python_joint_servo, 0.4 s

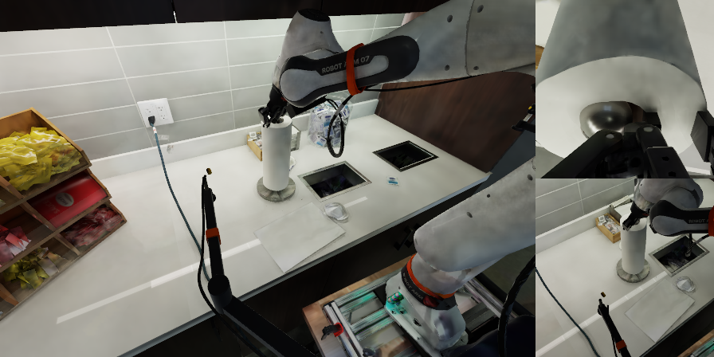R joints -2 -13 27 -123 4 137 1, 544 250 322, 39 15 -91, -35 94 0, 27. Camera -99 519 680, 70 -29 -65, -38 -93 0
arm.servo_j([-0.042, -0.232, 0.463, -2.153, 0.063, 2.397, 0.017])
arm.gripper.move(0.027)

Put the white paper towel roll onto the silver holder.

arm.servo_j([-0.043, -0.252, 0.466, -2.219, 0.063, 2.449, 0.026])
arm.gripper.move(0.000)
